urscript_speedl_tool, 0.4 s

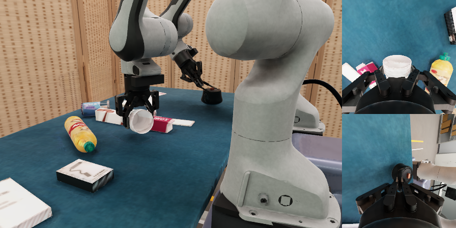R 126 215 1151, 53 76 -37, 63 -65 -43, 6. L -102 264 759, -1 100 1, -82 0 -57, 71. Camera 325, 0 30 95, 100 1 0

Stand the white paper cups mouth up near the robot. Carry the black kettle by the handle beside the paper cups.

speedl(in_tool([-0.085, 0.049, -0.007, 0.01, -0.10, 0.12]), a=5) # right
rq_move(255) # right
speedl(in_tool([0.049, 0.004, -0.038, 0.30, 0.34, -0.37]), a=5) # left
rq_move(42) # left
